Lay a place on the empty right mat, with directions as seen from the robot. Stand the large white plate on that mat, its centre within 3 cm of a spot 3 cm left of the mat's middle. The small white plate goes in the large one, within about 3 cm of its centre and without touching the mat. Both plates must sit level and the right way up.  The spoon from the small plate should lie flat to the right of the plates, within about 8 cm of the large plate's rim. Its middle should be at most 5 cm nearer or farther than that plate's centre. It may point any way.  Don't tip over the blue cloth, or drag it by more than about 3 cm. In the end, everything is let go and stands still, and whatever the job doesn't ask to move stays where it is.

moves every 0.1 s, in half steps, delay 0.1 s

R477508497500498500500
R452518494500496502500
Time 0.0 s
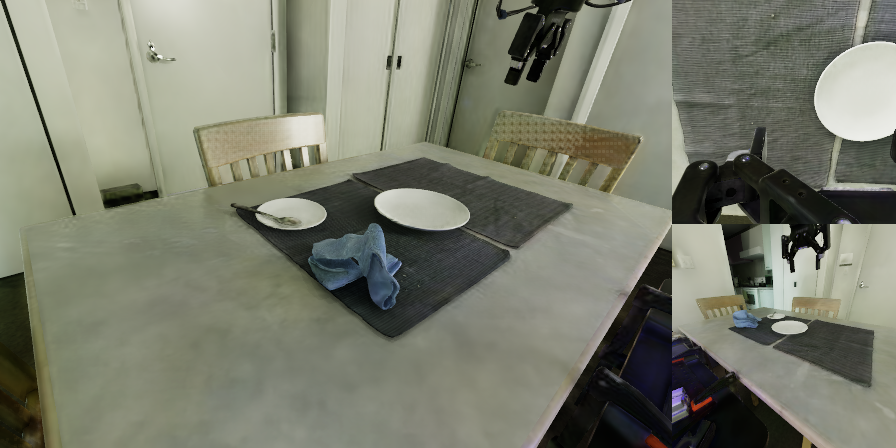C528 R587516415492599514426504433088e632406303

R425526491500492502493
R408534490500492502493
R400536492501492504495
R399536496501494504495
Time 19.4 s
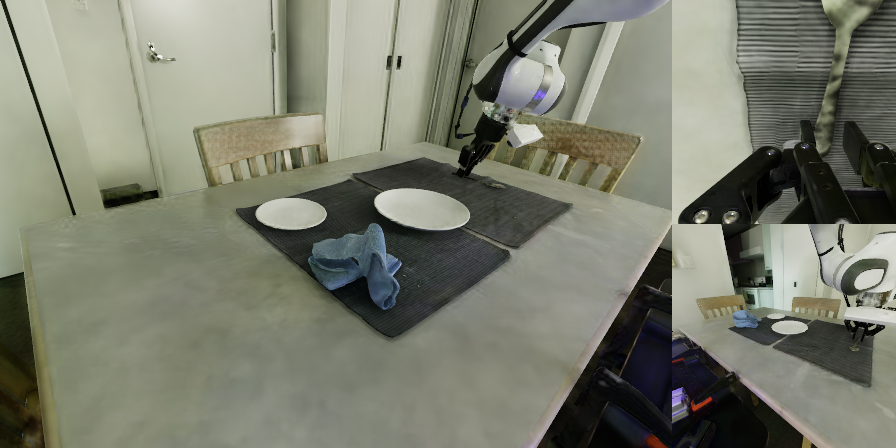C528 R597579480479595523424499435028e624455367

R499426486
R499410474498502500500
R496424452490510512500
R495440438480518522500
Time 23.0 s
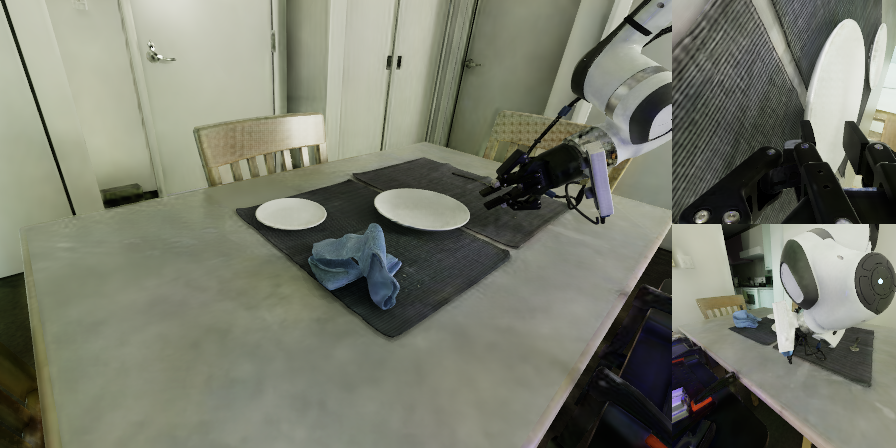C528 R582568409415553498447415499028e651432350

R507506513501508496500
R504504507
R501504504
hold
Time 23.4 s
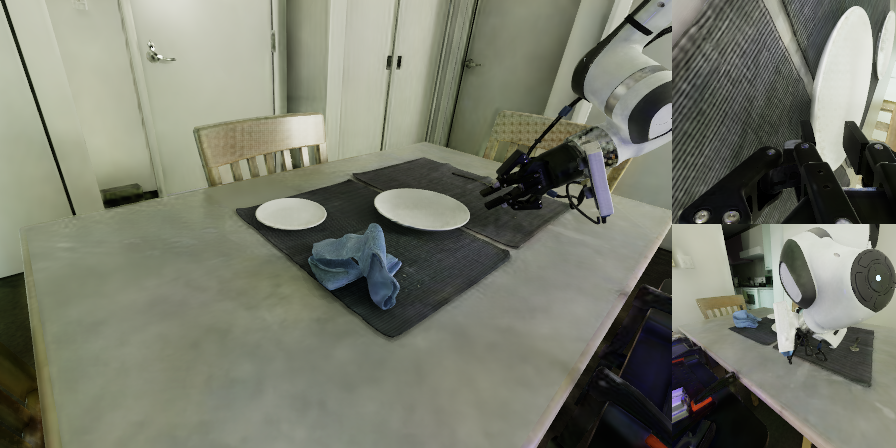C528 R583569410416554501446416501028e651432350

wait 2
R488512500
R475522499
R463532499
R457538501
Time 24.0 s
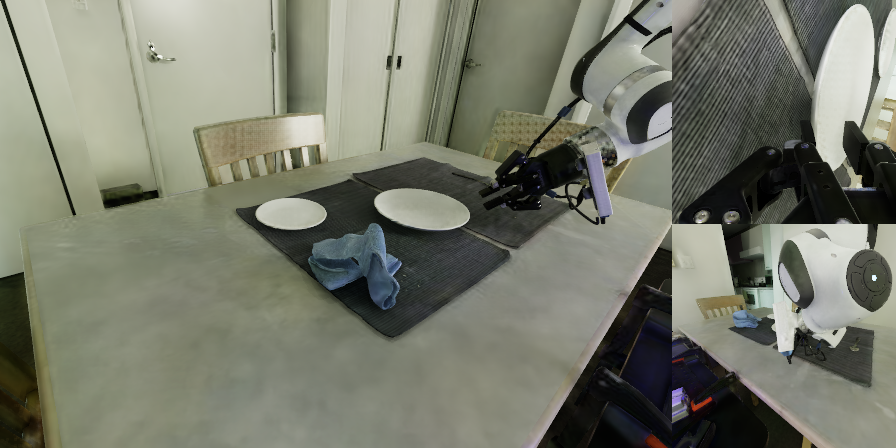C528 R582569410416555502445416501028e650432350

R464536501
R467530507
R472526512
R473522516
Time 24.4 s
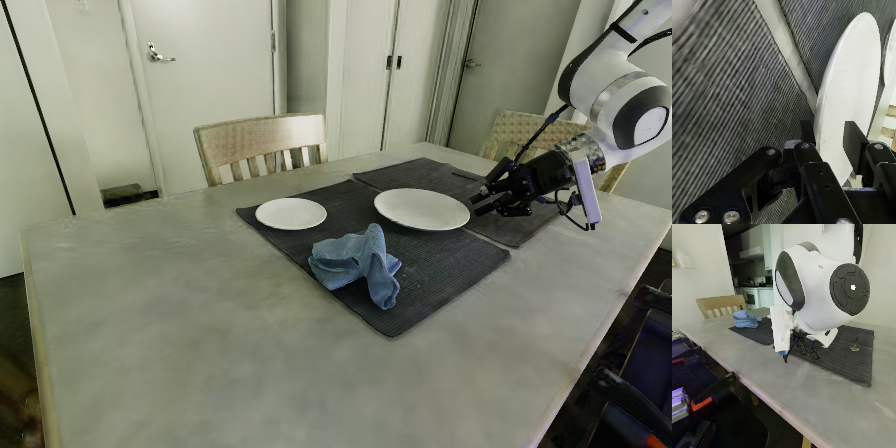C528 R577572409417555501445417501028e649434352

R477520515
R477518515
R477518515
R475516515
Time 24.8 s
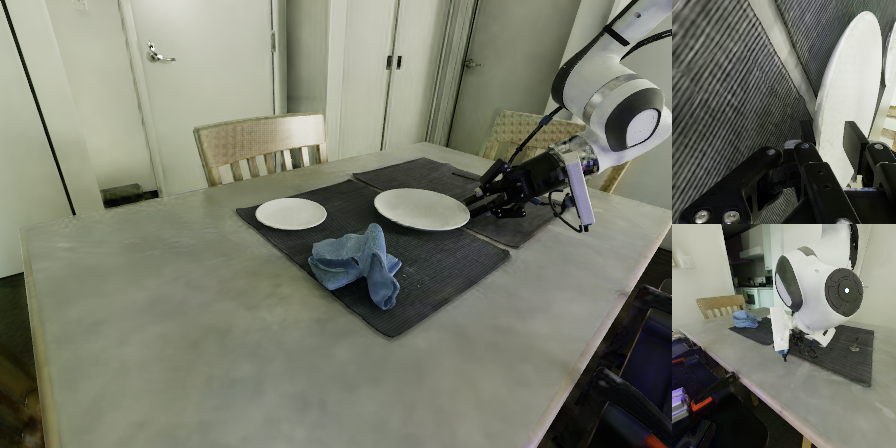C528 R575573409417555501445417501028e648435354

R477516515
R480516514
R486516513
R491514514
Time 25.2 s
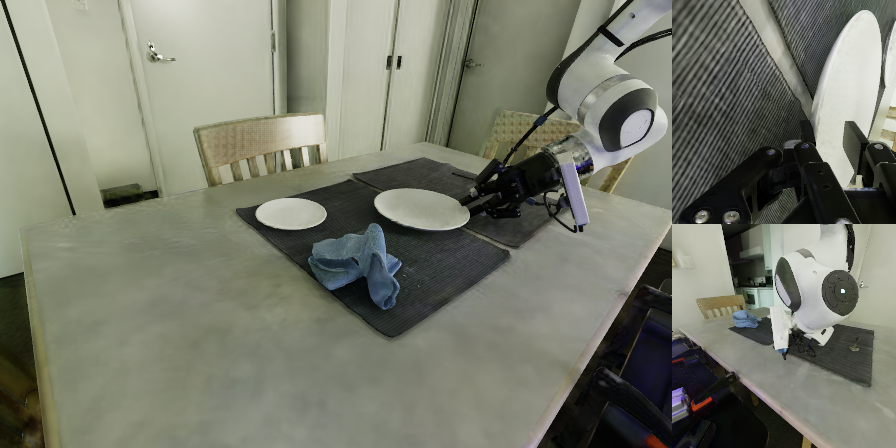C528 R572573409417555501445417501028e648435354

R493514514
R493514514
R493514514
R492514512500500502473
R495510507500500502473
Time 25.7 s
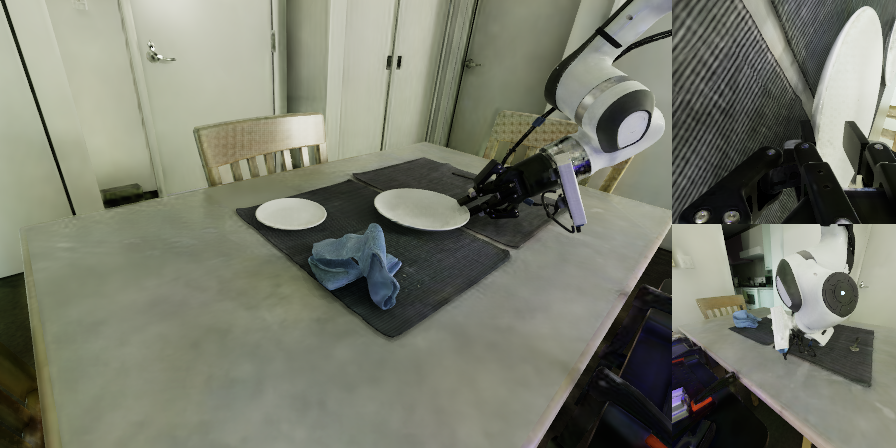C528 R572574410416555501445416501026e648436355

R497508505500500500476
R498502502500500500486
R500496500500498500495
R502496498500498500495
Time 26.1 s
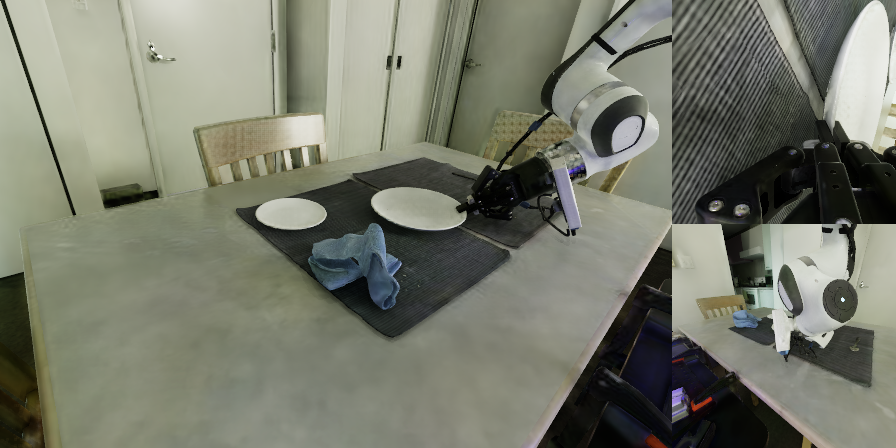C528 R571576411416554502446416501006e648438356

R502496498500498500495
R502496498
R502496498
R501494496
R503494495
R503494495
R503494495
R503494495
R503494495
R501496496
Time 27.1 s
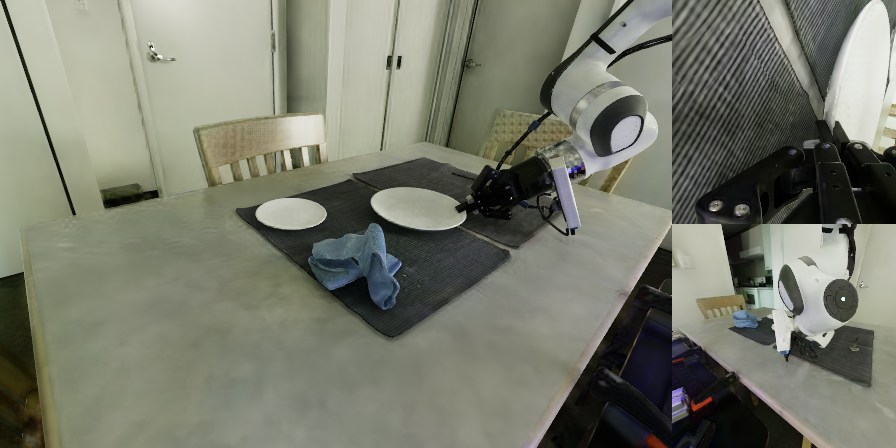C528 R571576411416554501446416501006e648438357

R501496496
R501496496
R501496496
R499496496
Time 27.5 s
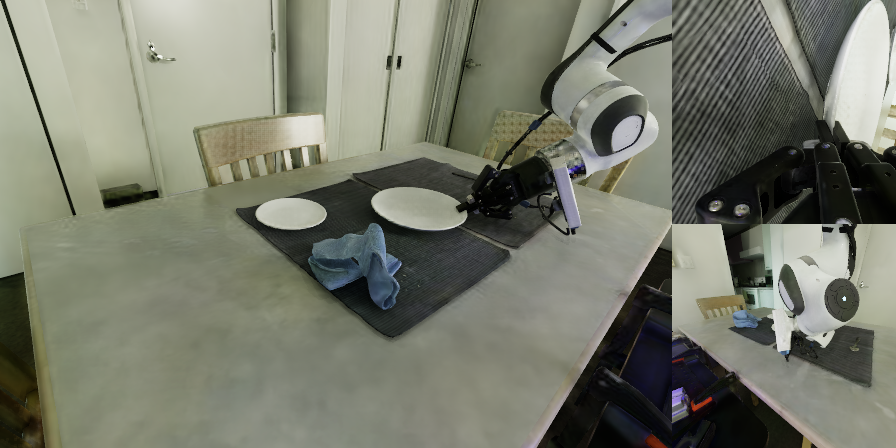C528 R571576411416555501445416500005e648438356

R499498496
hold
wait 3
R501478504
R504456507
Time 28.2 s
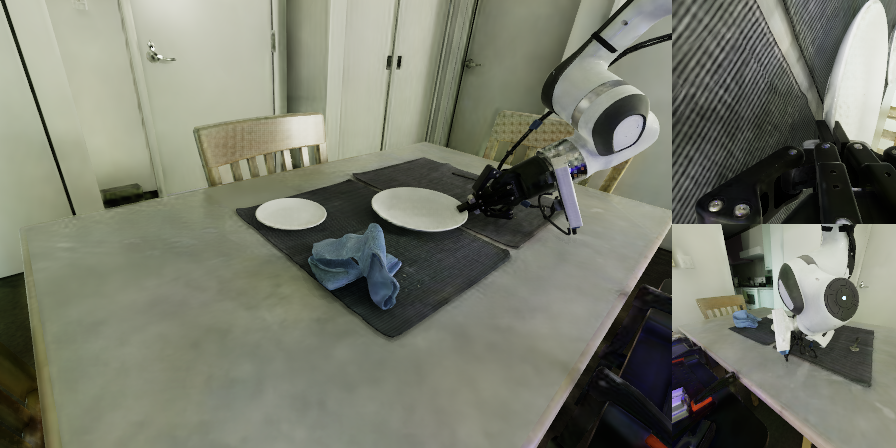C528 R571575410416554501446416500005e647437356

R522444528500504500495
R540440547500508500495
R545448552500510500495
R554464562500510502495
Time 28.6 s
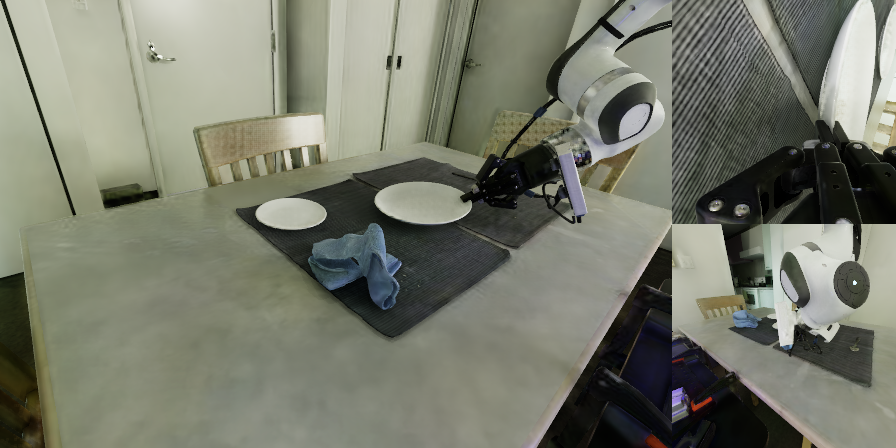C528 R574570414417555502445417501005e647434353

R556478572499512504495
R556488584499512504495
R541492571499510506495
R540496577501510506495
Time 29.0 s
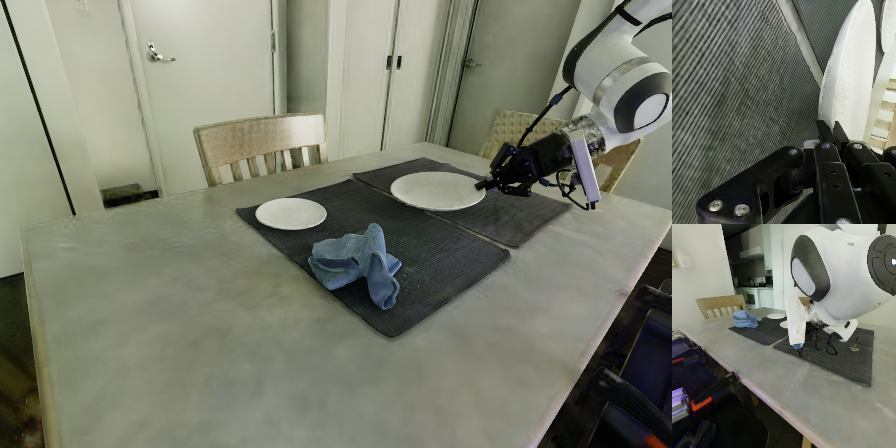C528 R583566421418557505444418504005e648432351

R541502581499510506495
R548506592499510506495
R536506576499510506495
R537512578502510508495
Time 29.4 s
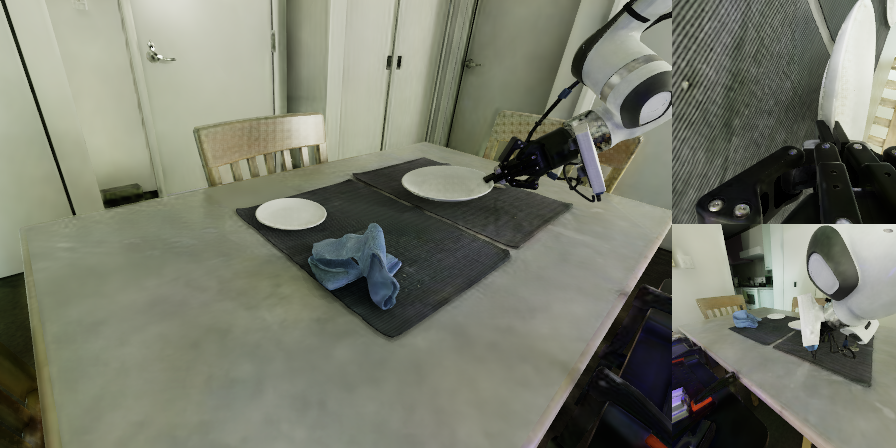C528 R591565430418557509443418506005e650434352

R533516573502510508495
R533518573500510508495
R528528566500508508495
R520534555500506508495
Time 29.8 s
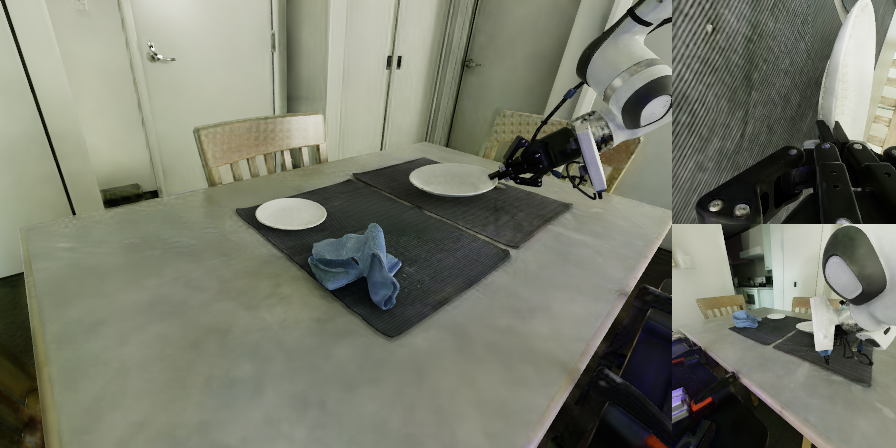C528 R597566437419557512444418508005e652437354

R511538545501504506495
R506536540501504506495
R503528534501502506495
R502526530501502506495
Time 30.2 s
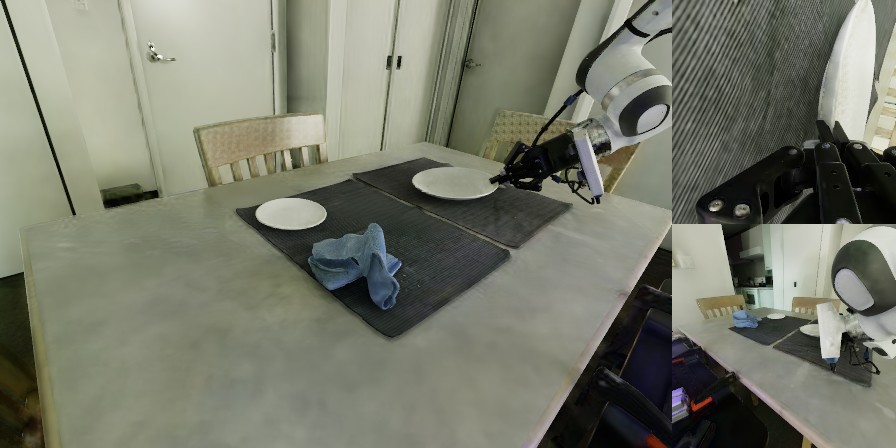C528 R599570440418557513444418510005e653441357

R500526529501502506495
R499526527501502506495
R499528525503502505495
R499528525
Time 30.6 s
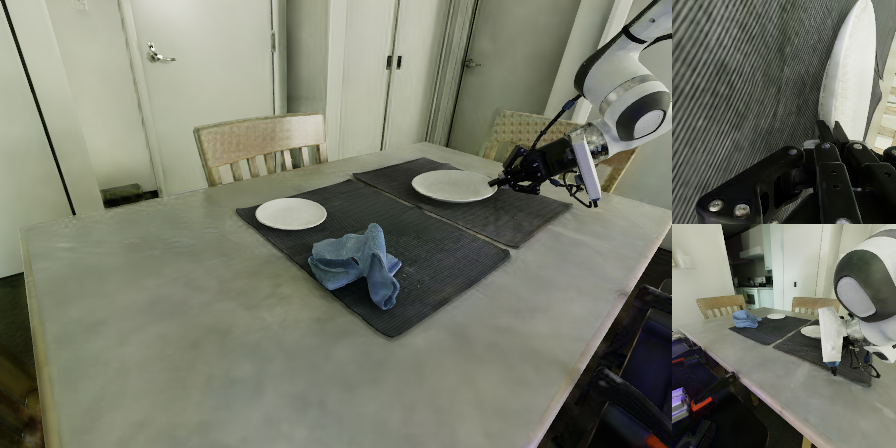C528 R599572441418556512445417510005e654443358

R501526522
R501524522
R502524522
R502522520
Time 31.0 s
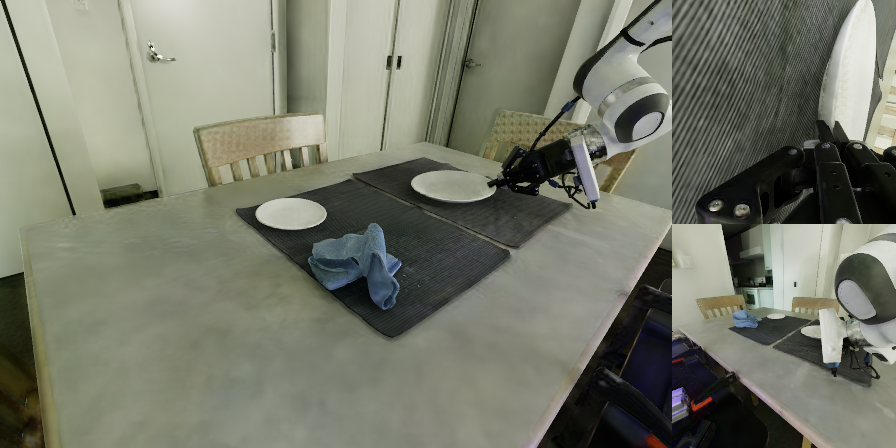C528 R599573442418555512446417510005e654444359

R502522520
R502522518
R501518514502502502517
R500512510502502500517
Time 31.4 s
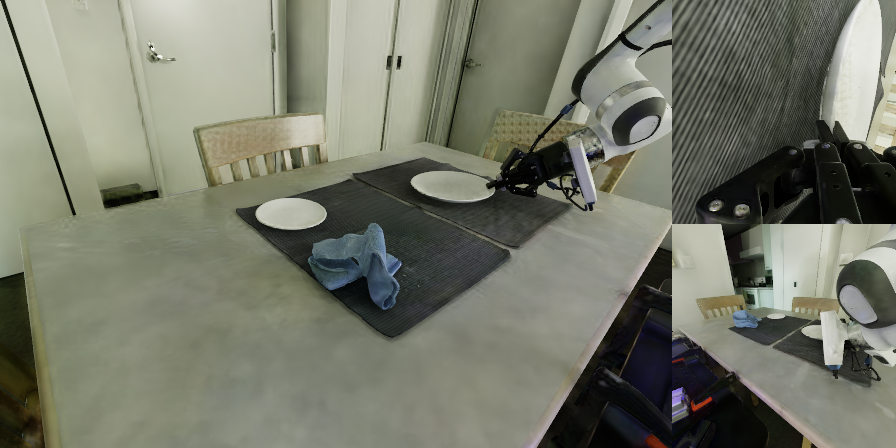C528 R599574443417555513446416509006e655446360

R499504506500502500516
R500498502502502500506
R500494500
R500494498
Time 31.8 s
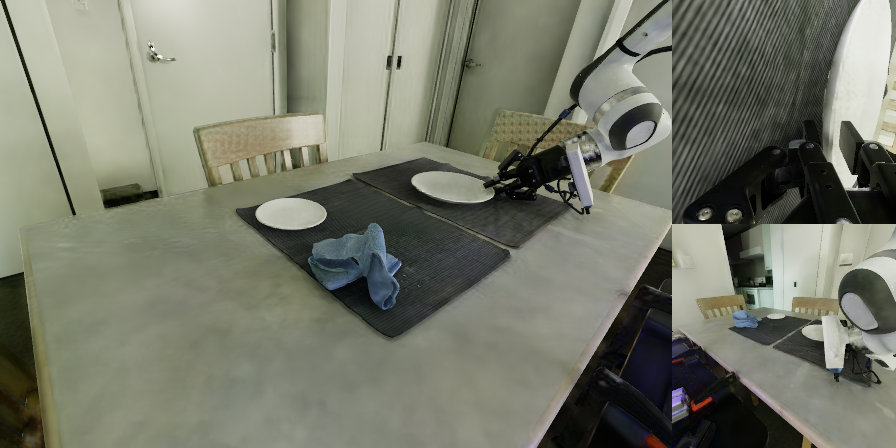C528 R599576444417554514447416509022e655448361

R500494498
R500496498
R501496496
R501498496
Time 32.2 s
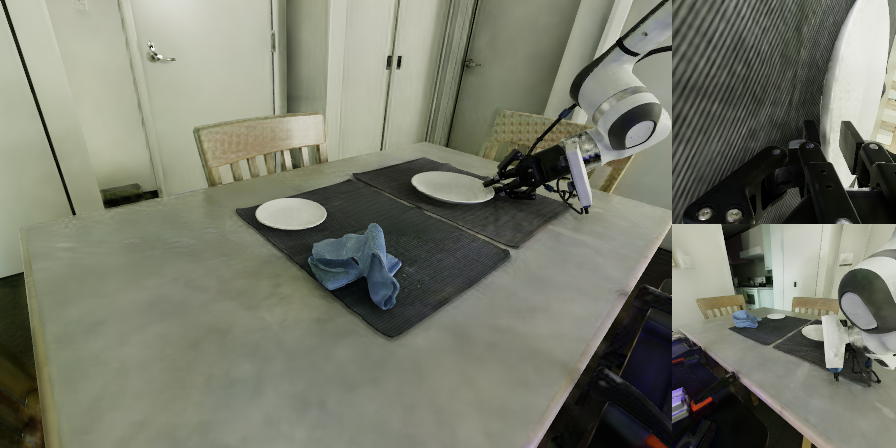C528 R599576445417554514447416509022e655448361

R503498493
R501498494
R501496494
R501496496
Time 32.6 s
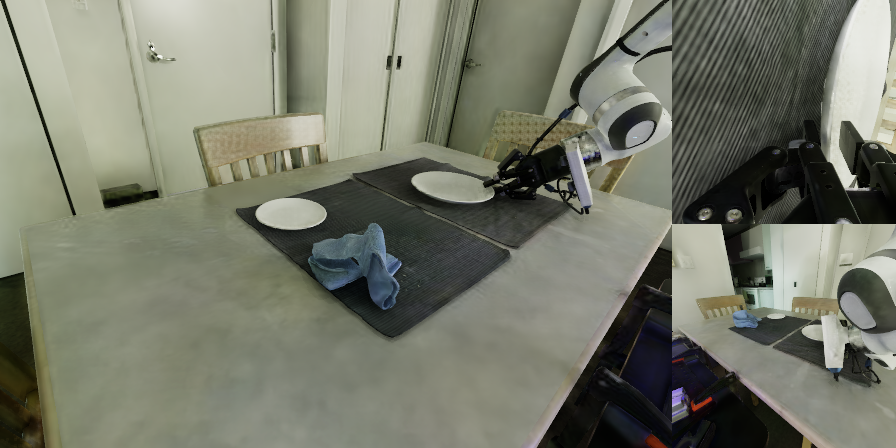C528 R599576445417554515447416509022e655448361

R500498498
R500498498
hold
hold
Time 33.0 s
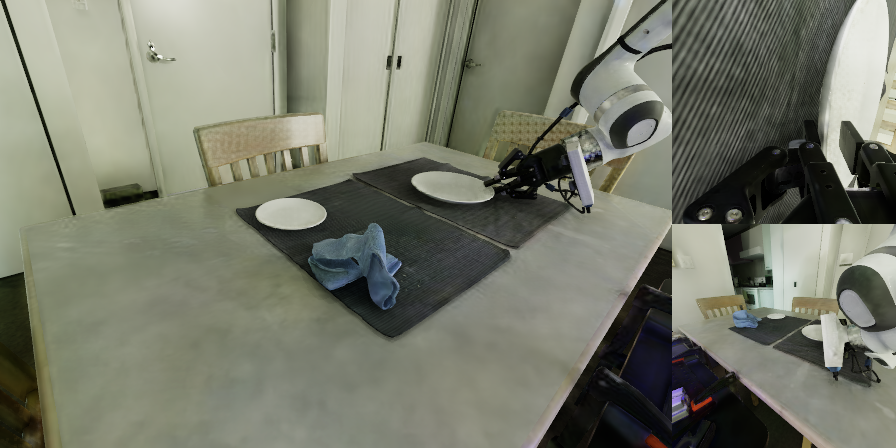C528 R599575444417554514446416509022e655447360

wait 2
R518488498
R538476496
R551452491
R556434486
R516428470496494501500
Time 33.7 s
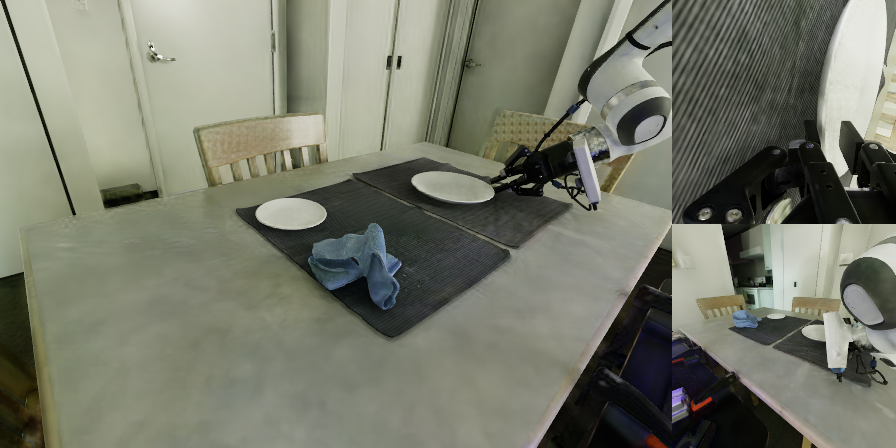C528 R604572445418555517446416509022e656445359

R475432456496490501500
R449446451494488501500
R424464448492488502500
R414480450492490502500
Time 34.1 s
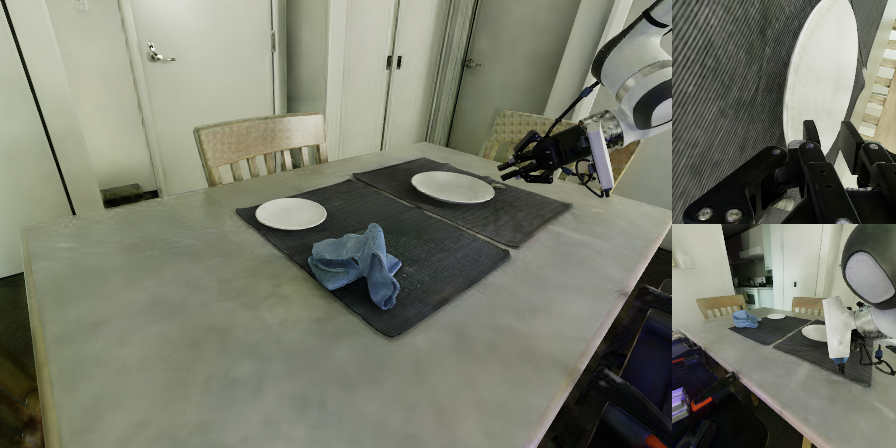C528 R601563441417554515446416506022e654438354

R406490452492492500500
R430498466494494499500
R430500467495496497500
R428500470498496498500
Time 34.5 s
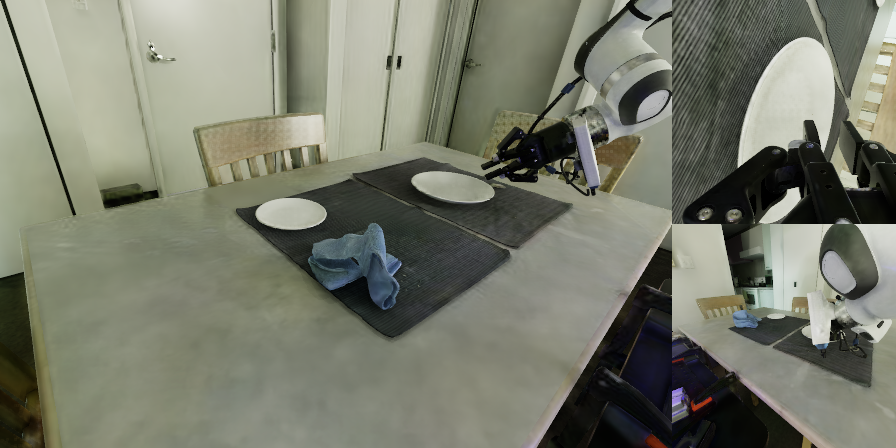C528 R589562434416554510447416506022e650435353

R420500468498496498500
R435500473
R431500473500494498500
R429498472502494498500
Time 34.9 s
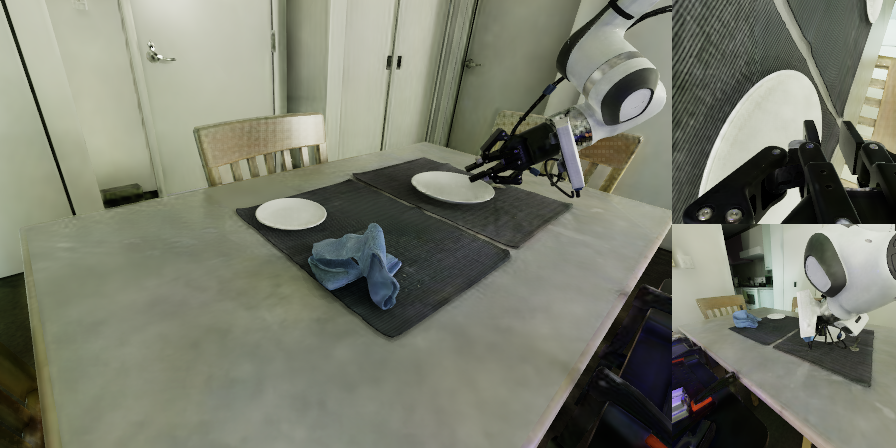C528 R579562430416554508447416506022e647434353

R418498470502494498500
R434498475502494498500
R429498474500494498500
R427498472502494498500
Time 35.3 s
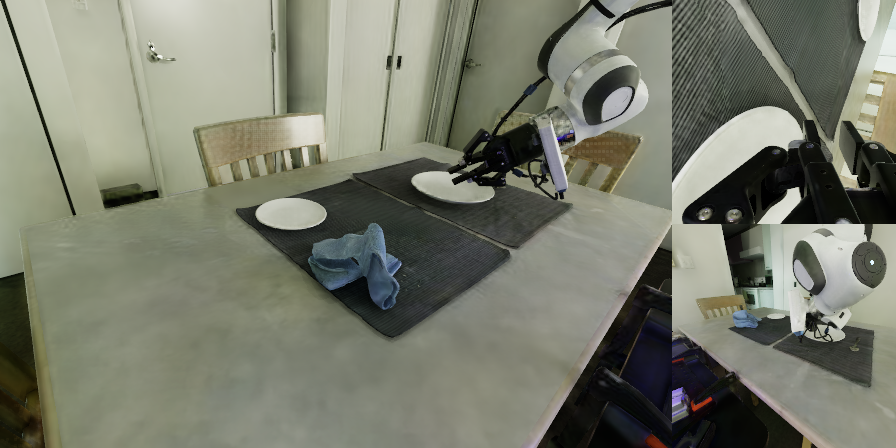C528 R568562425416554506447416505022e643433353

R418498470502494498500
R434500477
R430500476502494498500
R426498477502494498500
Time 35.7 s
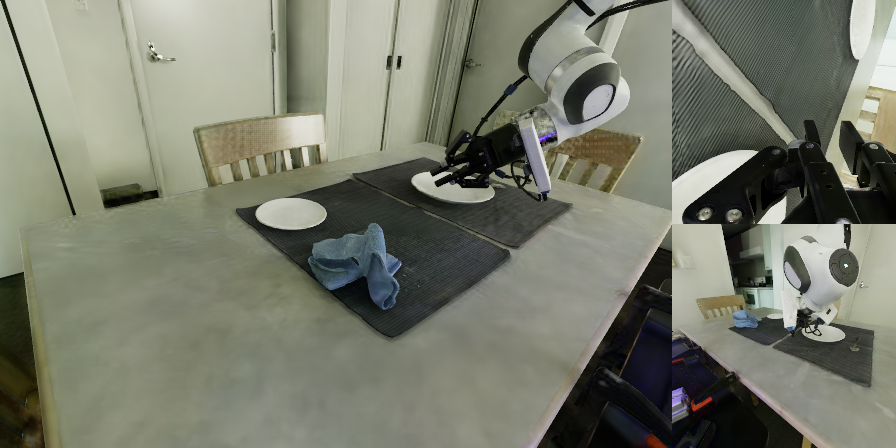C528 R557562420416554503446416503022e639433354

R415498473500494500500
R430500480
R426502478500494500500
R424504479
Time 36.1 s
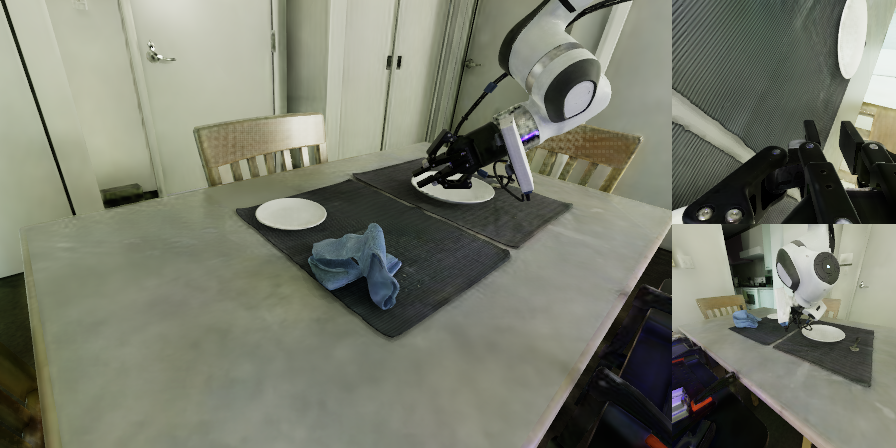C528 R546562416416554501446416501022e634433354

R414506477500494500500
R425508483
R421516484502494500500
R416520487
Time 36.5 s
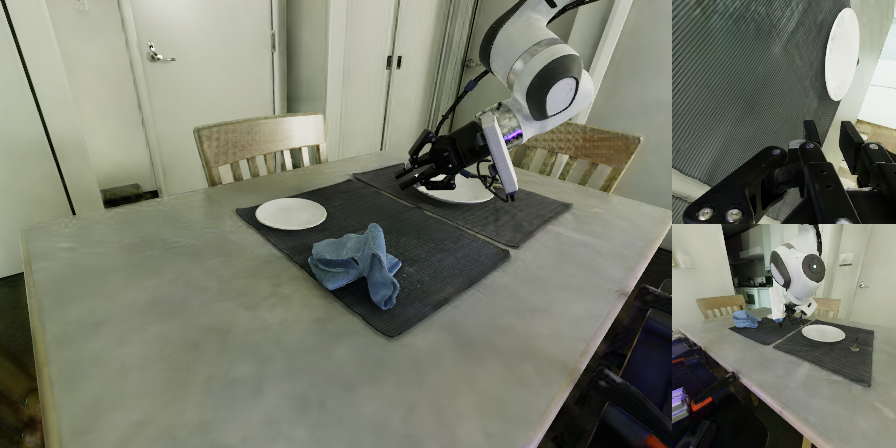C528 R536561410417555498445417500022e630433354

R405526487500496502500
R419524494
R422534498
R427540505
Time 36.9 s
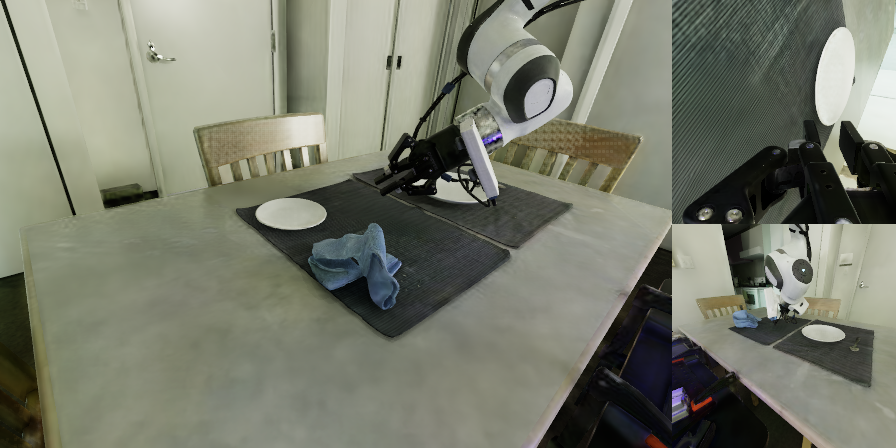C528 R526563405417556496444417498022e625435355

R430544506
R434544507
R443538510
R449534512
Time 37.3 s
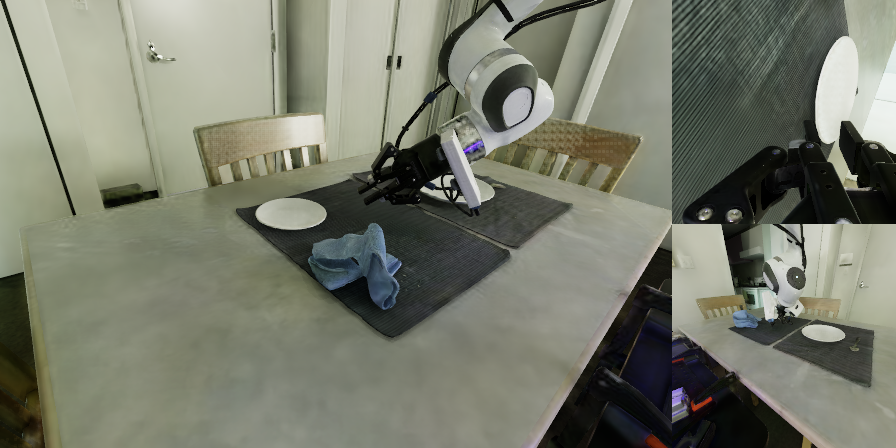C528 R518567402417556495444417498022e621439358

R456530515
R462526516
R464524516
R464524516
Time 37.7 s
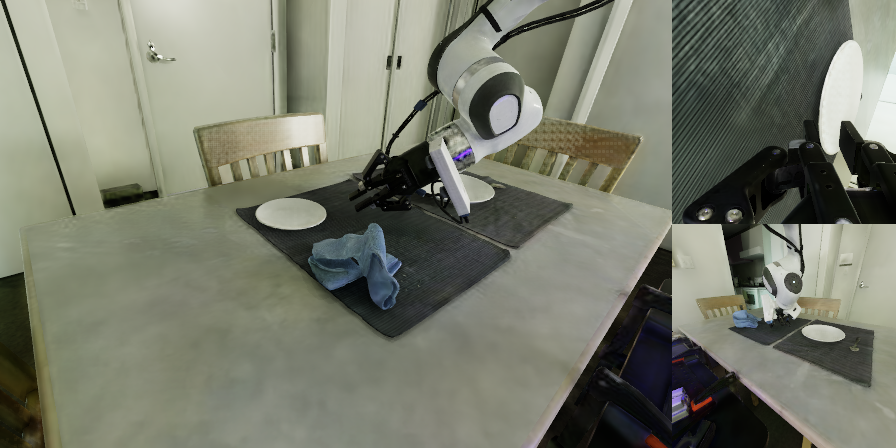C528 R515570402417555495445417498022e619443360

R464524516
R466524513
R470522514
R475518515
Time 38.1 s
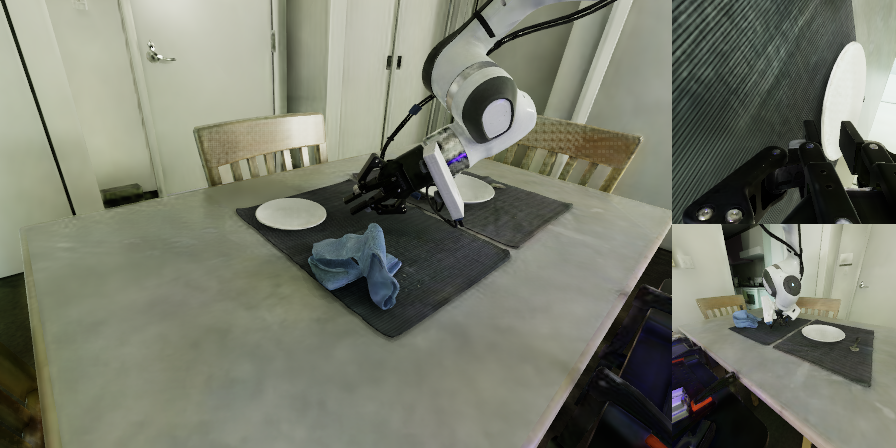C528 R513572401417555496445417498022e618444361

R479514517
R481512518
R481510518
R482510514
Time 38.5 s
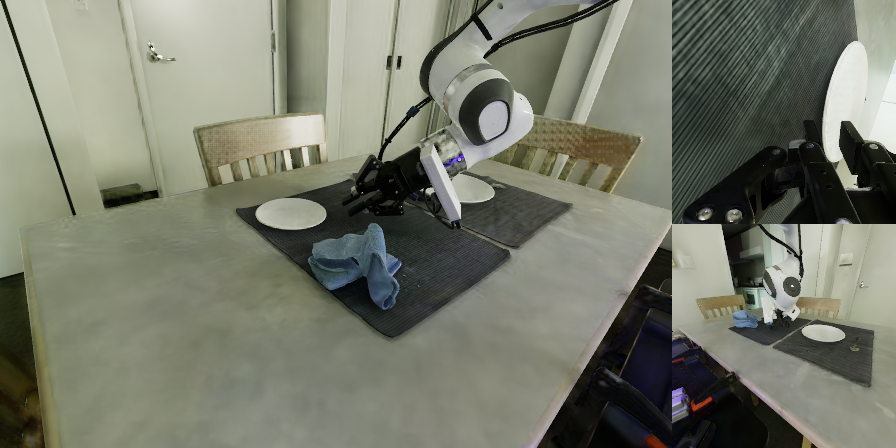C528 R511573402417555496445417498022e618446361

R488510509
R495508505
R501504504
R503500504
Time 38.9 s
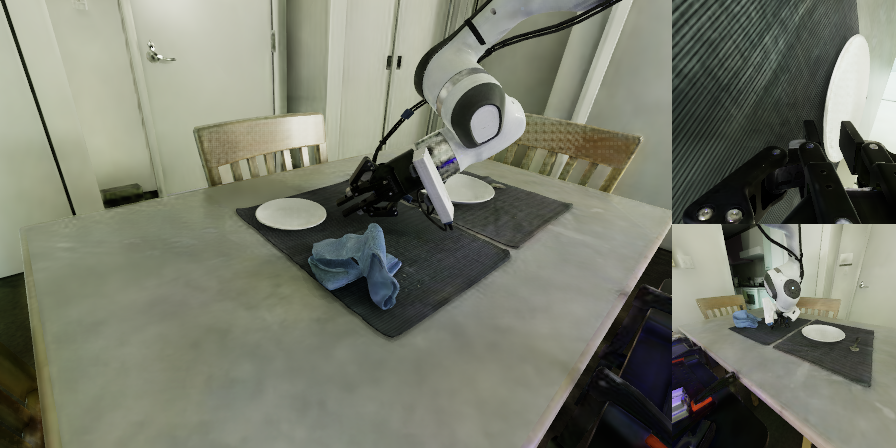C528 R509574403416555496445416498022e617448362

R504498501
R504496497
R501496496
R501496496
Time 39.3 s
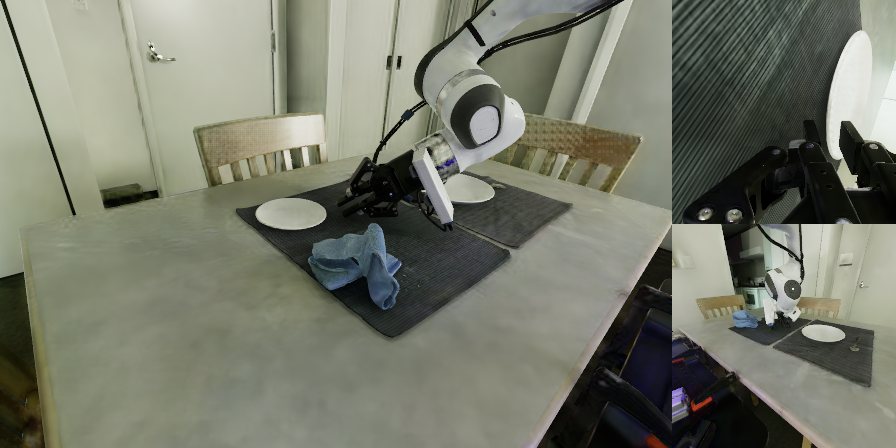C528 R509574404416555497445416498022e617448362

R501496496
R504496497
R504496497
R504496497
R502496498
R502496498
R502496498
R502496498
R503498495
R501498496
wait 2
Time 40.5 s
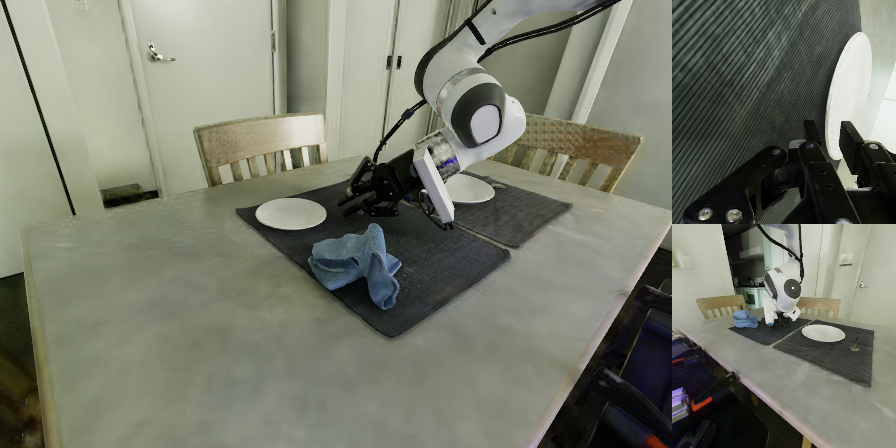C528 R510574403417555497445416498022e616448362

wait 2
R489512498
R479526498
R469526498
R462524502
R458520507
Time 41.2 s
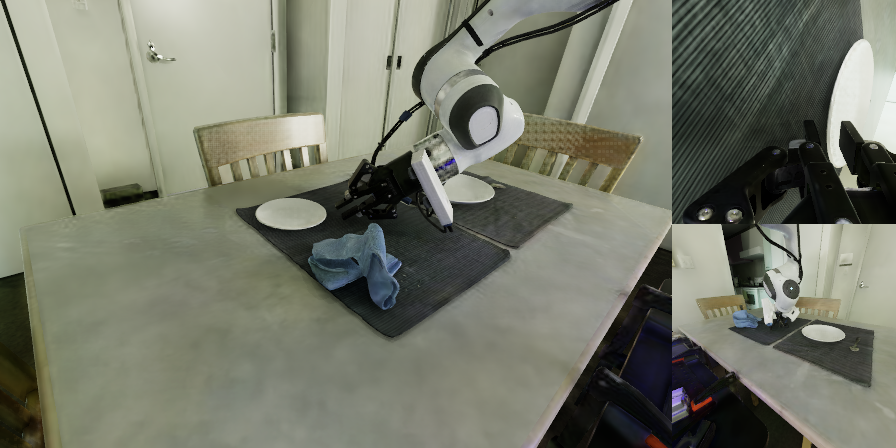C528 R508575402417555496445417498022e615448362

R460518512
R462518514
R466520515
R473520516
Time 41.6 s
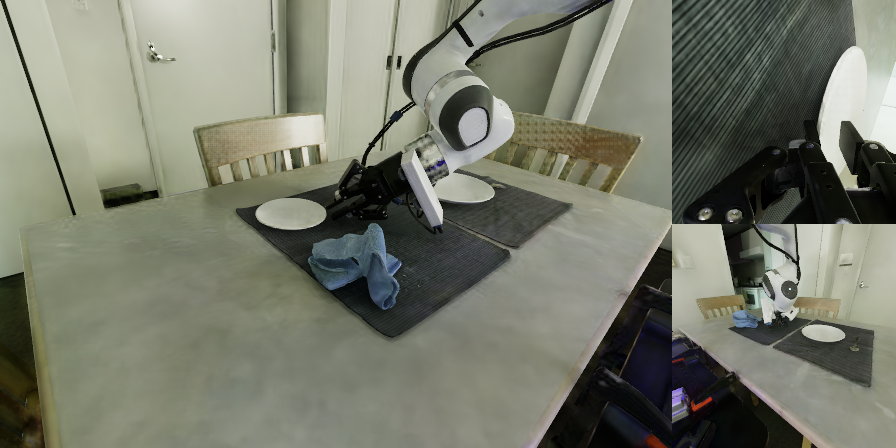C528 R503575400416554495446416497022e612449362

R475522515
R475522517
R475522517
R479522517
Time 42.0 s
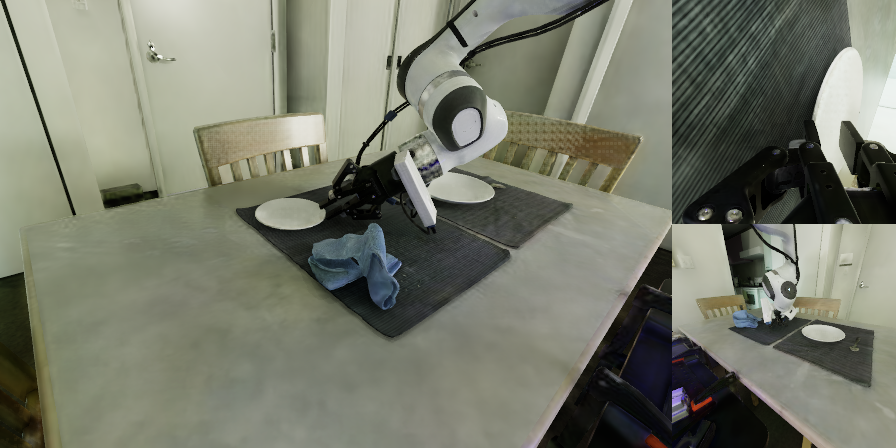C528 R501574400416554495446416497022e611450362

R483522516
R489522515
R491522516
R493518514
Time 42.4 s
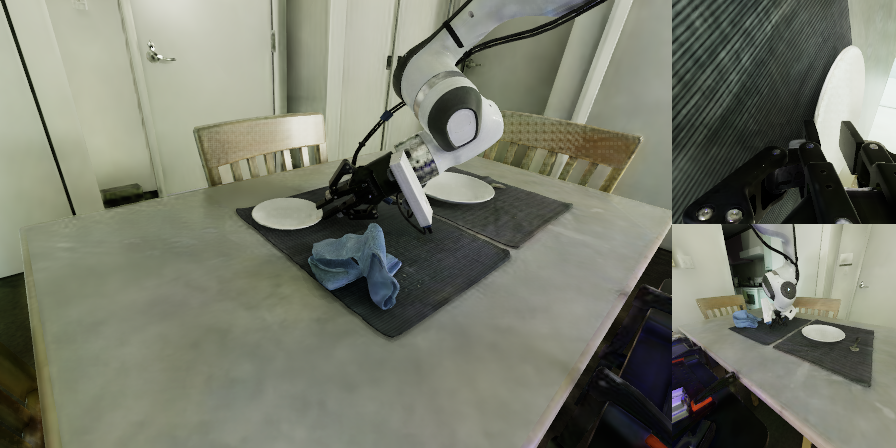C528 R499575401416554495446416497022e610451362

R494510509
R495504505
hold
R502504498500500500478
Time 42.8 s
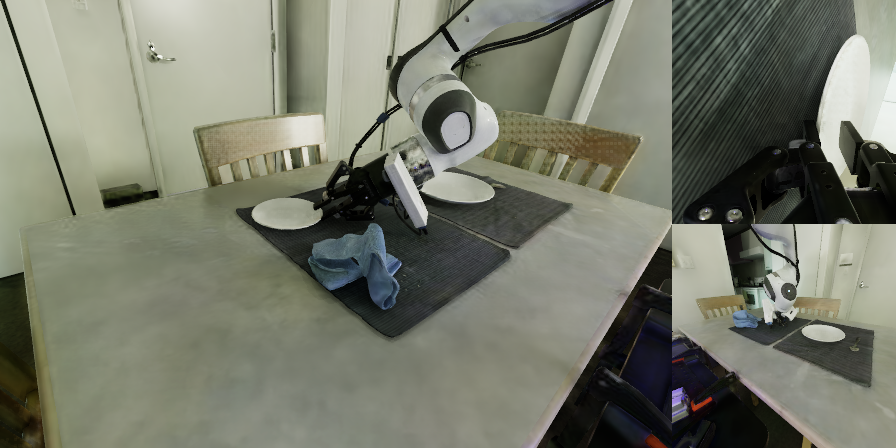C528 R498576403416554497446416498022e609454363

R503504495500500500478
R503502495500498500481
R502496498500498500491
R502494498502498500494
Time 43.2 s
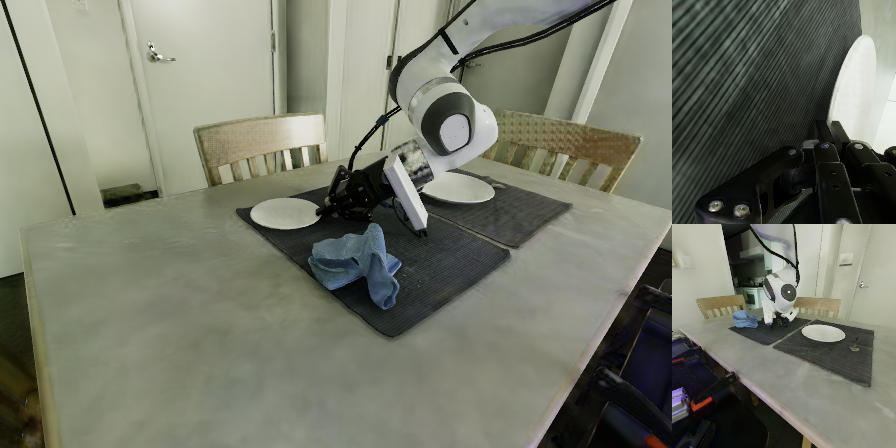C528 R498578403416555497445416499006e609454363

R502494498502498500494
R502494498502498500494
R502494498
R502494500
R504494499
R504496499
R504496499
R504496499
R504496499
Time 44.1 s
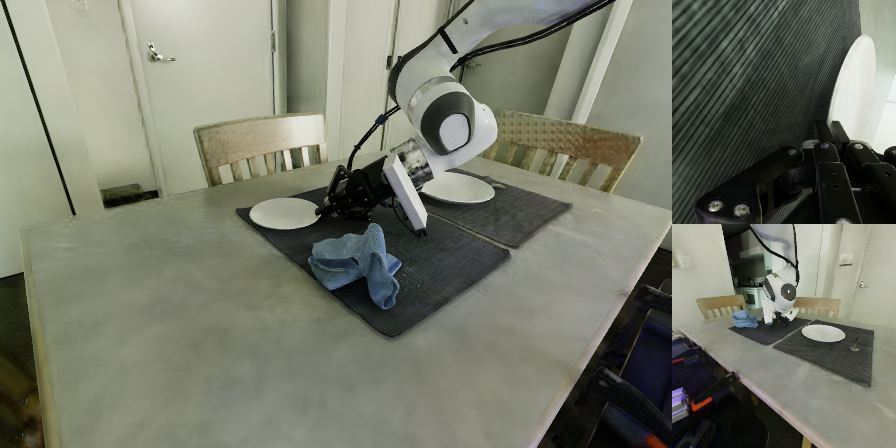C528 R498577403416555497445416498006e609454363

R504496499
R504496499
R504498497
R503498495
R501500496
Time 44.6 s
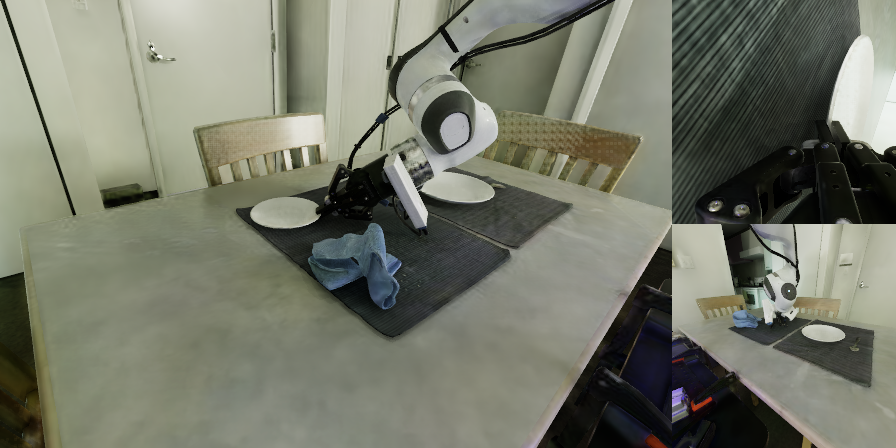C528 R498577403416555497445416498006e609454363

hold
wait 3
R500480498
R500458498
R516428507
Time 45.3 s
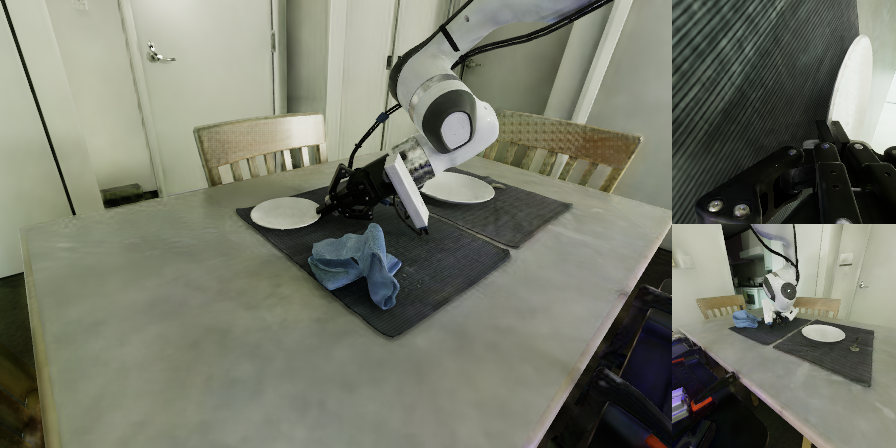C528 R498576402417555496445416497006e610452363

R531402514
R558416525496504499495
R578436531496504499495
R588458531494504501495
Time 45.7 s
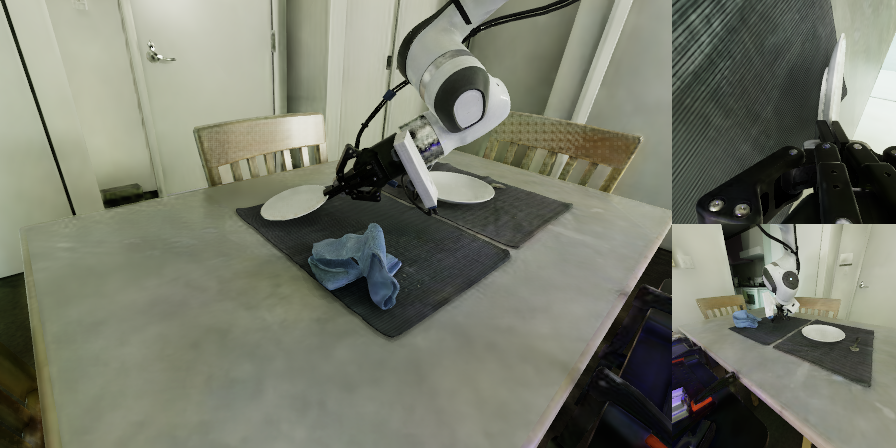C528 R503567406417556498444417496005e613445360

R565476519492502502496
R565486519493502504496
R566488523492502502496
R573488528492502502496
